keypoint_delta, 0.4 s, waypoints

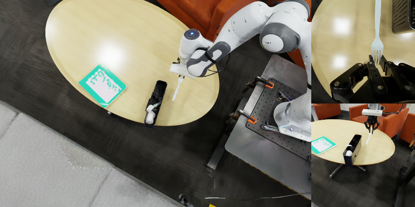R 150 1374 550, -3 98 -19, -95 3 32, 21. Camera 1487, 0 96 27, 100 0 0

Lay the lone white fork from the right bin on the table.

R496561505472500501511498488
